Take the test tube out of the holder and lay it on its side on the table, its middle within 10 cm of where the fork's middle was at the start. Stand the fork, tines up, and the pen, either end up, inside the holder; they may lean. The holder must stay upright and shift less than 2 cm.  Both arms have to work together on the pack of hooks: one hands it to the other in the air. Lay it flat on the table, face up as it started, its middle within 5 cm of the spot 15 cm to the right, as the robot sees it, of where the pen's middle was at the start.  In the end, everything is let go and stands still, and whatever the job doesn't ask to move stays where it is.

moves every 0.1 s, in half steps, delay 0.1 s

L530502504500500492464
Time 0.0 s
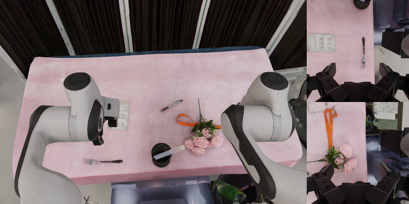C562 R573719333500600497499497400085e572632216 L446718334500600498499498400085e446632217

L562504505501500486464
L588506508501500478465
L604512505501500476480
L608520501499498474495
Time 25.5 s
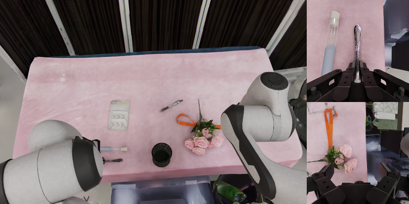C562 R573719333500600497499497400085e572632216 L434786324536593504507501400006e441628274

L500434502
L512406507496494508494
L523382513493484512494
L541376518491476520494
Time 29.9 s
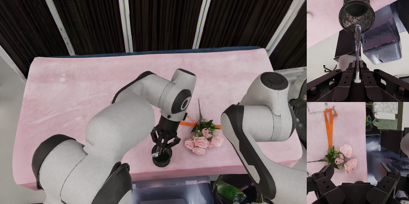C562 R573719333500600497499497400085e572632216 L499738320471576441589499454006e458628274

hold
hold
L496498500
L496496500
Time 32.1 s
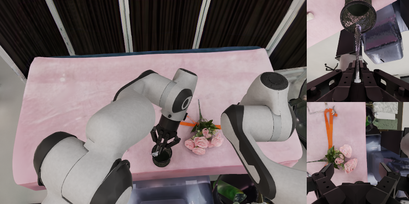C562 R573719333500600497499497400085e572632216 L499738321469575441589500454006e458629276

hold
L506530506
L507560510
L507566510
L511584515
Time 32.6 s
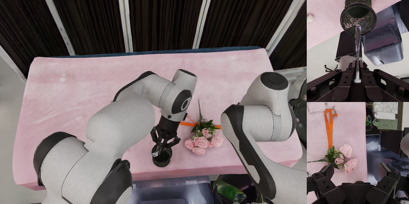C562 R573719333500600497499497400085e572632216 L499741321470576442589500454006e458629276

L515594521
L517588523
L519586521
L519578521496496504494
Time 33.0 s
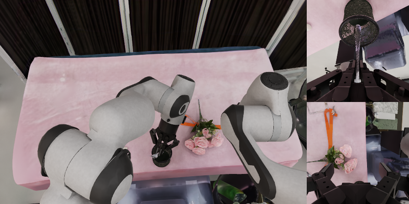C562 R573719333500600497499497400085e572632216 L499750322470576442588499453006e458631282

L519568521498496504494
L519558523
L519550523
L519538521
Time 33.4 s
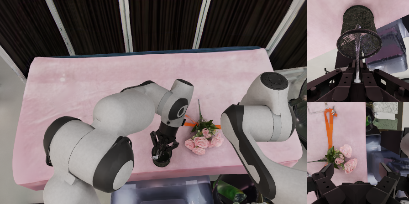C562 R573719333500600497499497400085e572632216 L499759323471576442588498453006e458634289

L519534519
L519532519
L517534519
L517536519
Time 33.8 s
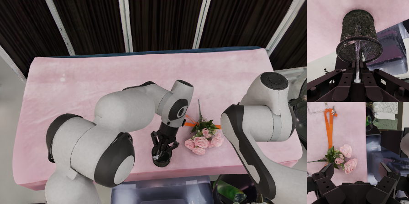C562 R573719333500600497499497400085e572632216 L500761324471576442588498453006e458635291

L517540519
L517536517
L517530515
L517524515
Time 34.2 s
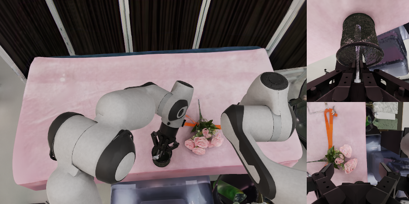C562 R573719333500600497499497400085e572632216 L500764325471576442588498453006e459637293

L515520515
L515518513
L510516504
L506512500
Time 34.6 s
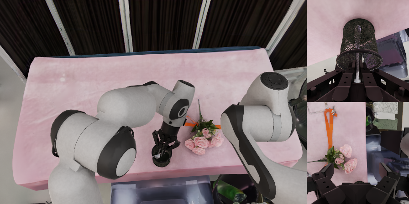C562 R573719333500600497499497400085e572632216 L502765327470576442589500454006e459638296

L500504496
hold
L498502496
L498502496
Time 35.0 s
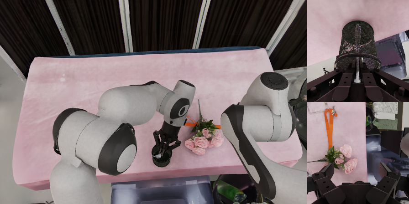C562 R573719333500600497499497400085e572632216 L502766327470575441589500455006e459640298

L498502496500500500514
L498502496500500500513
L498500496500500500513
hold
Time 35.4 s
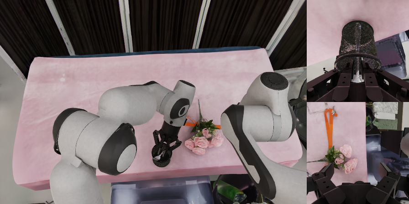C562 R573719333500600497499497400085e572632216 L502766327470575441589500455017e459640298

hold
hold
hold
hold
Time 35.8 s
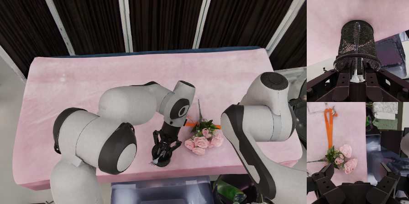C562 R573719333500600497499497400085e572632216 L502767326470575440589499455019e459640298

L498496500
L498496500
L498496500
L503480512
L511464525
L522436545
L531408564
L532406578504506496500
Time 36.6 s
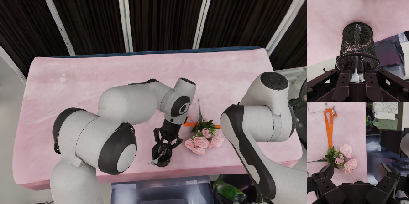C562 R573719333500600497499497400085e572632216 L504764330471575441589500455019e459640298

L530416586508508490500
L519444561506510492500
L505470564511516485512
L496492572515522479512
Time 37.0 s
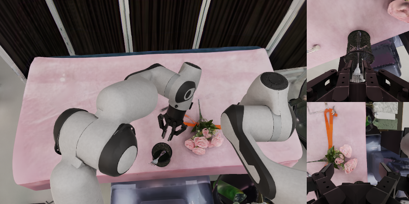C562 R573719333500600497499497400085e572632216 L508753341472580447588500453019e460639297

L494506586521528473512
L489512596526528469500
L485518595530530467500
L481526593530530467500
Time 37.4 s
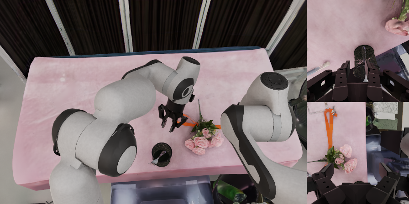C562 R573719333500600497499497400085e572632216 L509755354477589460582495443031e459639297

L480532585532530470500
L478538581530530469500
L480544577532530470500
L478546575531530472500
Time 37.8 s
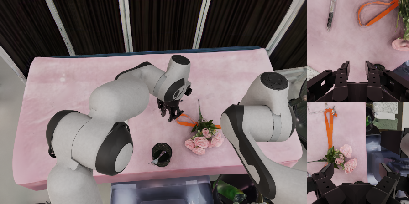C562 R573719333500600497499497400085e572632216 L509760368489597478573493432031e456638297

L478552573531530472500
L480558571529530471500
L484562569529530471500
L489564566525526473500
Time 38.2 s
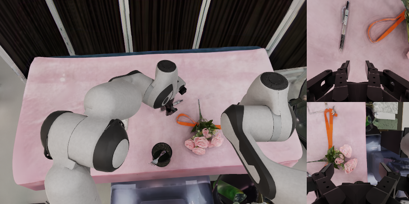C562 R573719333500600497499497400085e572632216 L508767379503600497561496421031e453639298

L489560554519522479500
L494556544515518485500
L496550536511514489500
L496544532508510490500
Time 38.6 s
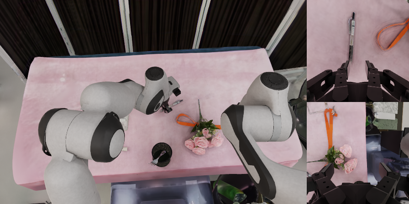C562 R573719333500600497499497400085e572632216 L507774386514599507553499415031e450642303

L497536526506508492500
L493534522502506496500
L493532518
L493532518
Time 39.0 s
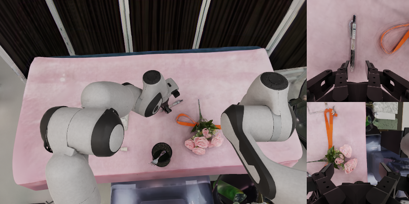C562 R573719333500600497499497400085e572632216 L508778388517598510551500414031e450645306

L495532520
L497532520
L497530522
L499524520
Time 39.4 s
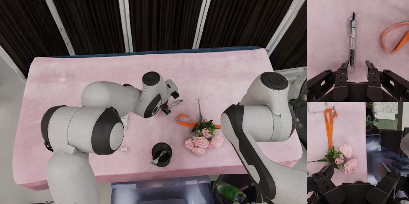C562 R573719333500600497499497400085e572632216 L508780388517598510550499414031e449646307

L499520520
L497516520
L497514520
L495514520
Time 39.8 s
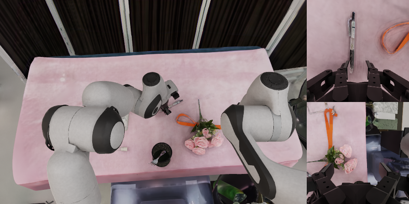C562 R573719333500600497499497400085e572632216 L508781388518598509550499414031e449647308

L497514518
L499512512
L500508506
hold
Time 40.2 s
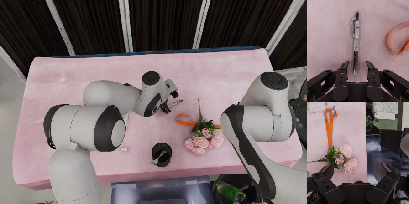C562 R573719333500600497499497400085e572632216 L507783391518598510550500413031e450649310

hold
L500494498
L498494498
L498494496
L498494496
L498494496
L498494496e492496498
L498494496e492496498
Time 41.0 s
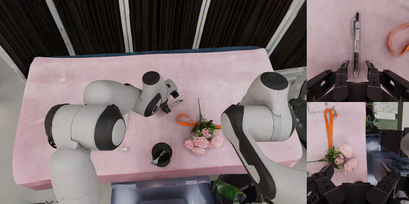C562 R573719333500600497499497400085e572632216 L508784391518598510549500413031e450649311

L498494496
L498494496
L496496496
L496496496
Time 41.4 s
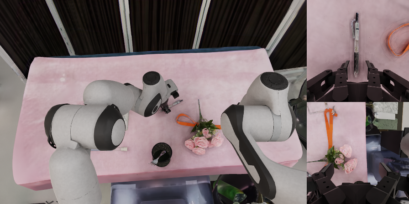C562 R573719333500600497499497400085e572632216 L508783391518598510548500413031e449649311

L496498496
L496500494
L498500494
L500500496
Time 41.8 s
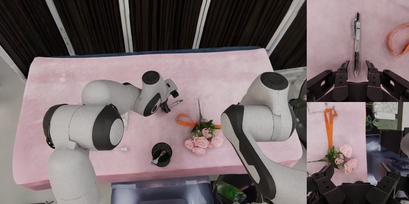C562 R573719333500600497499497400085e572632216 L508783391518598510550500413031e449649310

hold
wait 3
L498504504502504500500
L496508508502506500500
L496508510500506500500
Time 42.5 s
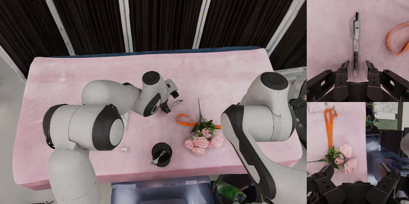C562 R573719333500600497499497400085e572632216 L508783391517598510549500413031e449649310

L497514512
L501518514
L507522516
L509526518
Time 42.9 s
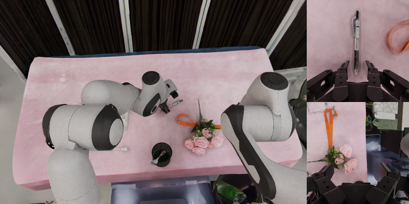C562 R573719333500600497499497400085e572632216 L507783391517598509549500413031e448649310

L509532518
L509538520
L509538520
L511540523
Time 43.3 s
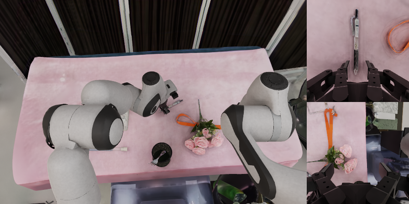C562 R573719333500600497499497400085e572632216 L507784390517598509548500412031e448650311

L513540523
L513538525
L515540525
L515540525
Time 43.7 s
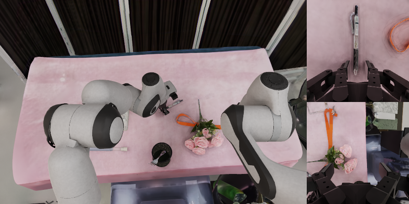C562 R573719333500600497499497400085e572632216 L506786390516598508548499412031e448651312

L515540525
L500500500500500500500
hold
hold
